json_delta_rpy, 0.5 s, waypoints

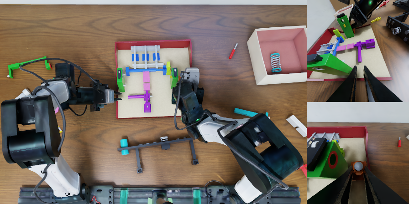R 387 -90 60, 85 -1 -52, 0 -100 2, 24. L 328 145 67, 16 -88 -45, -97 -4 -26, 16. Camera 24 27 900, 32 0 -95, 0 -100 0

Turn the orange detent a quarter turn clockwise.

{"right": {"position": {"x": -0.4, "y": 1.3, "z": -1.0}, "rotation": {"roll": 0.6, "pitch": -0.8, "yaw": -3.0}, "grip": 0.35}, "left": {"position": {"x": -0.1, "y": -0.3, "z": -0.2}, "rotation": {"roll": 0.0, "pitch": -0.1, "yaw": 0.0}, "grip": 0.18}}
